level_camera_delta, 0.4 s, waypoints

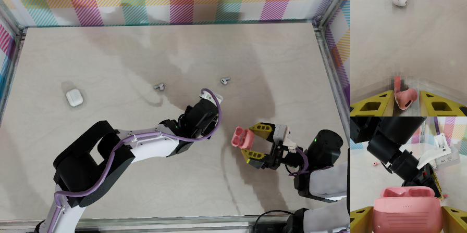R 197 706 256, -92 7 39, 39 0 92, 60. L 98 793 379, 40 65 64, 85 0 -53, 23. Camera 812, -1 91 42, 100 1 0

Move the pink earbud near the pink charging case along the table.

R500500500500500500459 L500504500499500500478
